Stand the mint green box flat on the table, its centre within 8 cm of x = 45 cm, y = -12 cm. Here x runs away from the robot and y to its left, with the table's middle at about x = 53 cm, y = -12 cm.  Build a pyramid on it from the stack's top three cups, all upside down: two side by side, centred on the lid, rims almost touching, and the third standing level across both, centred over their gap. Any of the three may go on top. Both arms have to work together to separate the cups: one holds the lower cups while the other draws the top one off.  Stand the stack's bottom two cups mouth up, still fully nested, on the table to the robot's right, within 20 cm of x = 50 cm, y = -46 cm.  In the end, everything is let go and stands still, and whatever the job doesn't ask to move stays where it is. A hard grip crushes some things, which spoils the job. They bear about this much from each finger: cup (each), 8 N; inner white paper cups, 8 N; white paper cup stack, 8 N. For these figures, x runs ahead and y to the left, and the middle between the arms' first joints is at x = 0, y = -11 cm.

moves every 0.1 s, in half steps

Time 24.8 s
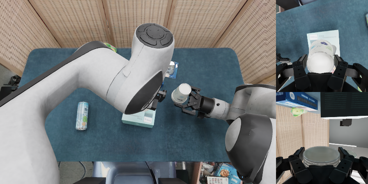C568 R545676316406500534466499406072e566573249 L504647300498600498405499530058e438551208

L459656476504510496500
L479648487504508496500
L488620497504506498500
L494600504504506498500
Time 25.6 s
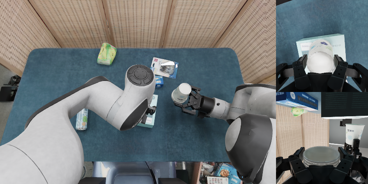C568 R545675316406500534466500406072e566573249 L501676297500600497405501532058e440553216

L494544508506504500500
L492530508506504502500
L492518508506504502500
L492510508506502502500
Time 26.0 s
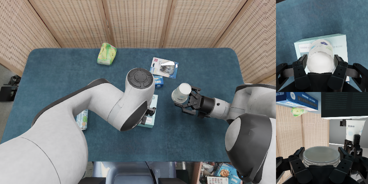C568 R545676316406500534466500406072e566573249 L501679297500600497406501533058e441553218

L492510508
L492510508
L494510506
L496508504
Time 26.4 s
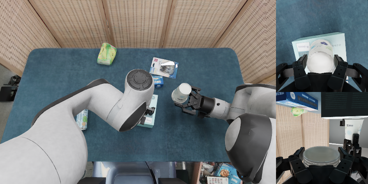C568 R545675316406500534466500406072e566573249 L500680298500600500406500534058e441553218

L500506500
L502502500
hold
hold
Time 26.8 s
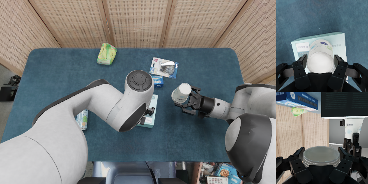C568 R545675316406500534466500406072e566573249 L500681298500600500406500534058e441554218

hold
hold
L500500500500500500527
L500500500500500500527
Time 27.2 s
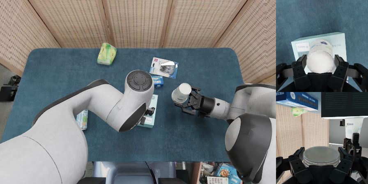C568 R545675316406500534466500406072e566573249 L500681298500600500406500534065e441554218

L500500500500500500524
L500500500500500500516
L500482500500500500507
L500464500
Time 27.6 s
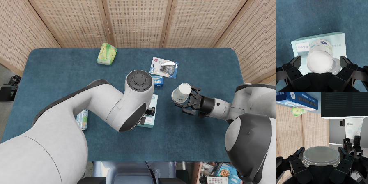C568 R545675316406500534466500406072e566573249 L500681298500600500406500534085e441553218

L500426500
L498390498
L502350496
L508324492
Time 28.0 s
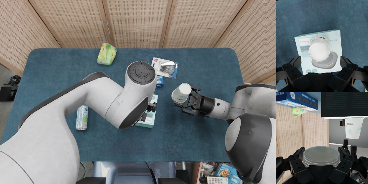C568 R545675316406500534466500406072e566573249 L500668300498600502406498533085e439552213

L548334501
L587356511494504496500
L630404525492504496500
L658446535490502497500
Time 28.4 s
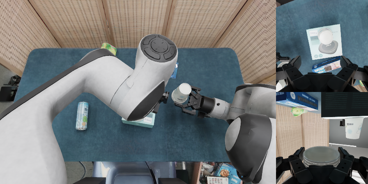C568 R545675316406500534466500406072e566573249 L511646303500600505406498533085e439551210

L677476546490500499500
L681492558490500501500
L678496562490500503500
L672494563490500503500
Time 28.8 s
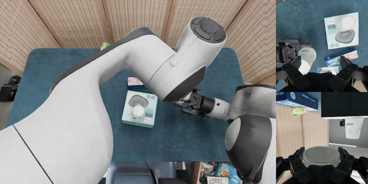C568 R545675316406500534466500406072e566573249 L535643310501600504406500533085e448558225

L633522551490500503500
L600550539492500502500
L559570521492502502500
L531576510494502504500
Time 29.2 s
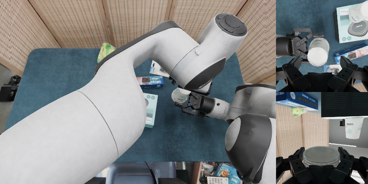C568 R545675316406500534466500406072e566573249 L548651315500600501406500533085e457567237

L518566503
L514554501
L514544497
L510540495
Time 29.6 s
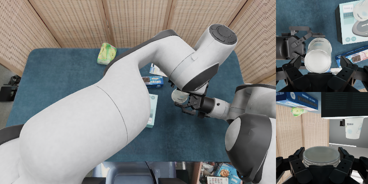C568 R545675316406500534466500406072e566573249 L549660316500600499406500533085e459571241

L508528494
L506516492
L506504492
L506498494
